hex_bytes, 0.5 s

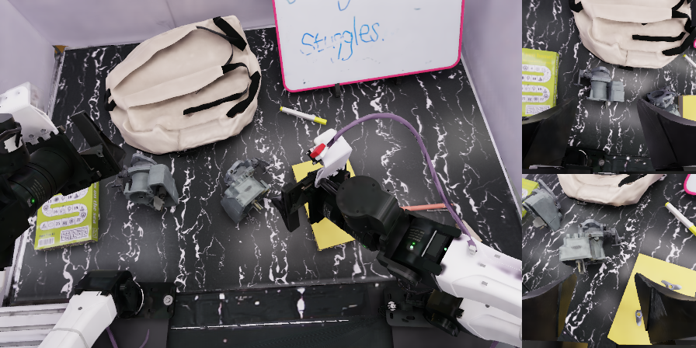R 19 579 198, -63 39 67, 77 21 60, 86. L -321 481 224, -6 64 77, 95 -19 24, 86. Camera 717, -7 93 36, 100 8 0

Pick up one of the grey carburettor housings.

6EC6D08A98D87FB7980007B76AB8038CD79F87C000
